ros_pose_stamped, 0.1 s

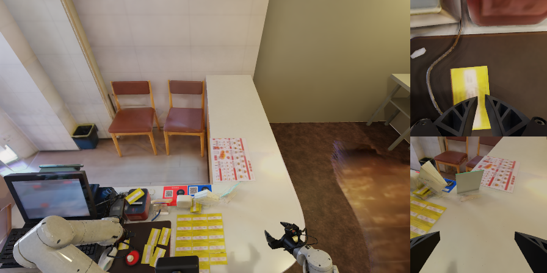R 264 -418 232, 77 30 -56, 37 -93 2, 89. L 312 341 40, 20 2 -98, 3 -100 -2, 19. Camera -72 -67 1217, 70 -3 -72, -3 -100 1
right_pose: {position: {x: 0.2644, y: -0.4181, z: 0.2323}, orientation: {x: -0.867, y: -0.172, z: -0.459, w: 0.082}}
right_gripper: {position: 0.0893}
left_pose: {position: {x: 0.3117, y: 0.3413, z: 0.0401}, orientation: {x: -0.995, y: -0.015, z: -0.102, w: 0.009}}
left_gripper: {position: 0.0191}

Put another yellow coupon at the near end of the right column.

right_gripper: {position: 0.0891}
left_pose: {position: {x: 0.3027, y: 0.3511, z: 0.0369}, orientation: {x: -0.994, y: -0.046, z: -0.102, w: 0.004}}
left_gripper: {position: 0.0178}
